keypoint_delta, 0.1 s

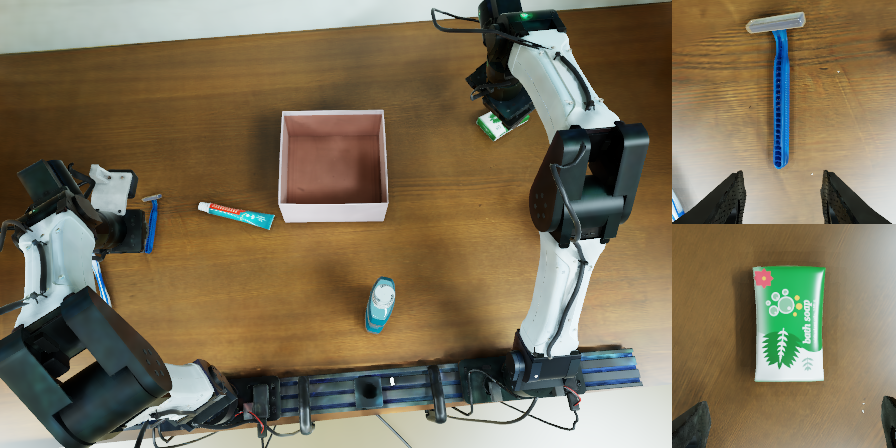R 294 769 502, 26 95 17, 55 0 -83, 80. L -361 784 267, -1 95 31, 100 0 1, 37. Camera 865, -1 94 33, 100 1 0

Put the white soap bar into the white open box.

R503503502510498497503497503 L496496503498497505507498506
